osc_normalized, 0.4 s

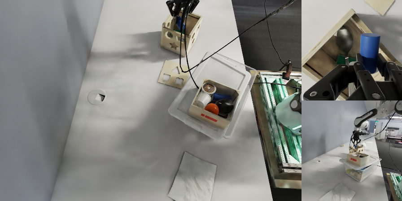R 546 -312 164, 3 5 -100, 93 36 5, 29. Camera 628 370 723, 2 -45 -89, -100 -7 1

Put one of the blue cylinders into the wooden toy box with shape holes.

[0.007, -0.018, -0.088, -0.011, 0.015, 0.076, 0.99]
